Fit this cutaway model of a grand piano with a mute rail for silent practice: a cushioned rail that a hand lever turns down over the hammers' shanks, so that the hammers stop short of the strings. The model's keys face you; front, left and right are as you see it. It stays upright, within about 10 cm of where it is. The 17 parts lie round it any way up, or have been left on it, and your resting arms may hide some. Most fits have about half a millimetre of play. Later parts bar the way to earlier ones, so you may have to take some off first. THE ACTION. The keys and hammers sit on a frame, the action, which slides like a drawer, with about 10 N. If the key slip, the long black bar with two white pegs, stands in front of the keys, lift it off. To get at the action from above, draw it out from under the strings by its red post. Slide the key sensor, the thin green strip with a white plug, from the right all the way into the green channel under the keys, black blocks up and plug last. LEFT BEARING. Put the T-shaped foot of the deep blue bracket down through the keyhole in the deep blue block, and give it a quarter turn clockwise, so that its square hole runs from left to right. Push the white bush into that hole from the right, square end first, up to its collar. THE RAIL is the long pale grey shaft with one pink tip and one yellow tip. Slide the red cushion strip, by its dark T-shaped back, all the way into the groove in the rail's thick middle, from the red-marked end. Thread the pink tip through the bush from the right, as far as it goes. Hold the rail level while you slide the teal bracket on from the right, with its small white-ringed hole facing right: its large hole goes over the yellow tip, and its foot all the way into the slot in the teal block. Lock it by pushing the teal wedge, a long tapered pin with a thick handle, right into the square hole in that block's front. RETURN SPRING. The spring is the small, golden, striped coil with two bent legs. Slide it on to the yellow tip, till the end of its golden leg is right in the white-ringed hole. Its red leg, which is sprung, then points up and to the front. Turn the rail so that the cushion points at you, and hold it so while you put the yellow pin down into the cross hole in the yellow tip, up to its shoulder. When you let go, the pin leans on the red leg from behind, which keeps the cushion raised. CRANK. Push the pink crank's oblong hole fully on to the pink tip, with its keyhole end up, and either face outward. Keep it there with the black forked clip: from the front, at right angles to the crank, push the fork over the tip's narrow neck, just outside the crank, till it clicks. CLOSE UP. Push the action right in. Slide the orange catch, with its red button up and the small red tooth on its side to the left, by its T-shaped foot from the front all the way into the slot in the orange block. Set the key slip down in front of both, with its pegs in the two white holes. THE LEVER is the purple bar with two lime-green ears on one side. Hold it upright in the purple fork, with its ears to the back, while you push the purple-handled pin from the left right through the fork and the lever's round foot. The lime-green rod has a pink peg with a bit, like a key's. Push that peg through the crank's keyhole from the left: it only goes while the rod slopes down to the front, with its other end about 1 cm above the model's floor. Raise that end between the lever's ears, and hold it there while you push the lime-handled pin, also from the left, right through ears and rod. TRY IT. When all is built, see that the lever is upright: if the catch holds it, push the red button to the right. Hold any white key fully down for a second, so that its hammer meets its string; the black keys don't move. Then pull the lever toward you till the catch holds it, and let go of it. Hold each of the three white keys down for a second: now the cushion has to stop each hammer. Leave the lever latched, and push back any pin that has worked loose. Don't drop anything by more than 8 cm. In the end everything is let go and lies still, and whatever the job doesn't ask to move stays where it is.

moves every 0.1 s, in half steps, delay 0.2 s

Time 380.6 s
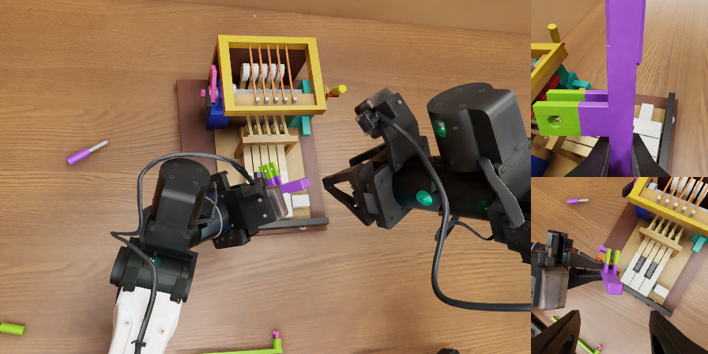C569 R556633291455584530578522559050 L538669297574545550548516414013

R498504500 L375468565469416471490
R498504502 L370468555471416467490
L366466548475416465490
L379456540486420464490
